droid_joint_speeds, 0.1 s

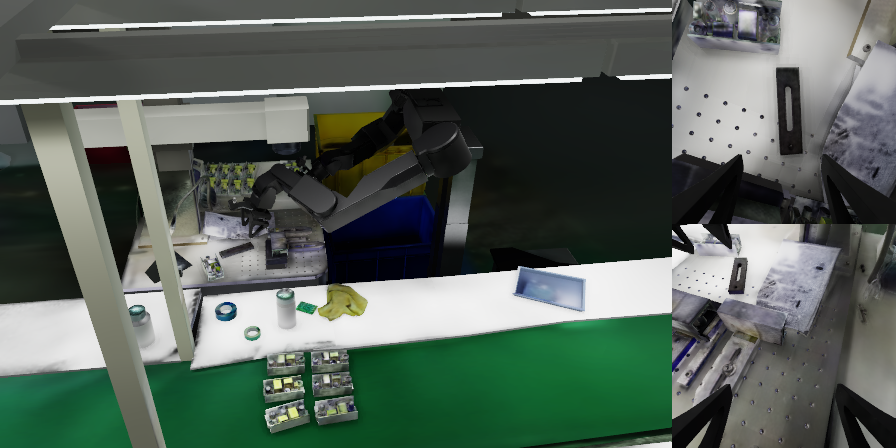R joints -10 43 41 -116 -37 -27 39, 406 -187 102, 76 28 -58, 35 -94 1, 80. L joints 60 0 -71 63 83 77 -39, 576 3 92, 42 4 -91, 36 -93 12, 62. Camera 455 1631 1210, -9 -82 -56, -99 10 0

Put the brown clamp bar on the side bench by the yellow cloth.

[0.00, 0.00, 0.00, 0.00, 0.00, 0.00, 0.00, 0.20, -0.07, 0.32, 0.29, -0.72, -0.21, -0.38, 0.05, 0.37]
